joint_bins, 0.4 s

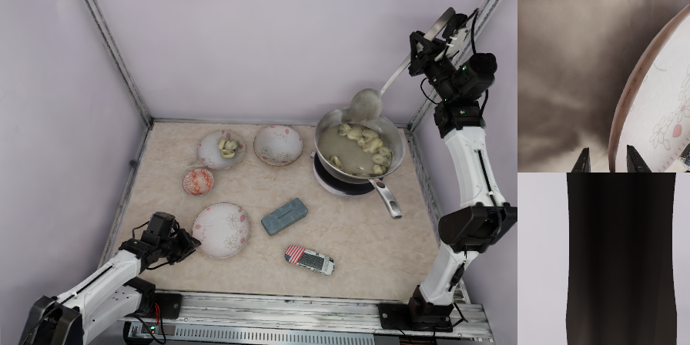R joints 1 115 127 5 -23 10, 579 -321 531, 88 41 26, 44 -90 -7, 9. L joints -18 53 17 -24 19 -61, 182 280 30, 33 -46 -82, 50 -65 57, 24. Camera -127 42 965, 54 4 -84, 5 -100 -1

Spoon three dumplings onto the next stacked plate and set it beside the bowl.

128 128 128 128 128 128 0 128 128 128 128 128 128 65
